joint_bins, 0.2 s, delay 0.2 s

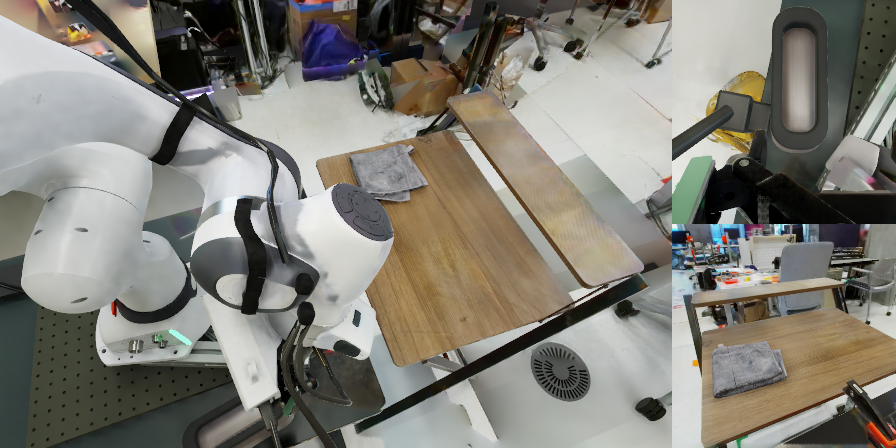R joints -13 -32 -27 -165 -34 112 -27, 150 -208 246, -42 -8 -90, -22 97 2, 88. Camera 209 -374 833, 17 55 -82, 96 -29 0

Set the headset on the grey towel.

129 129 123 127 123 131 129 255
